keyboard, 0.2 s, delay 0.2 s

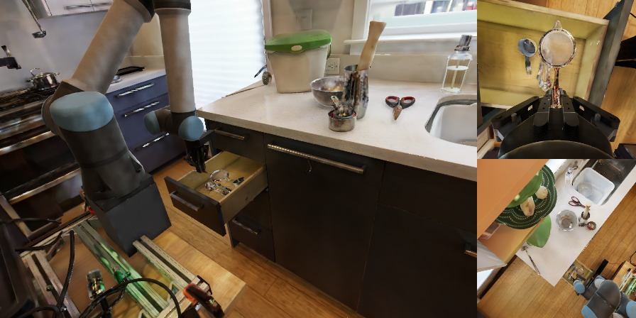R -231 544 885, 2 100 -4, -55 -2 -84, 14. Camera 369, -7 51 86, 99 13 0

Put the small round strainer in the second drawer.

> a4 f22 s7 e2 x14
